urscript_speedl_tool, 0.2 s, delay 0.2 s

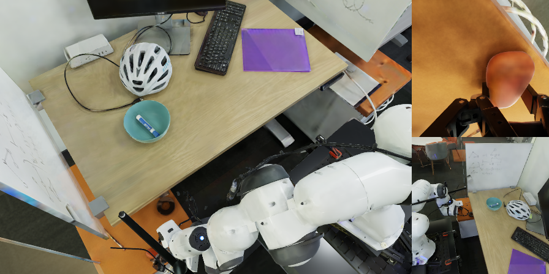R -184 1193 115, -51 86 -4, -13 -12 -98, 45. Camera 987, 1 89 46, 100 -1 0

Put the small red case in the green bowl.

speedl(in_tool([-0.006, -0.046, -0.154, 0.07, 0.26, 0.10]), a=5)
rq_move(242)
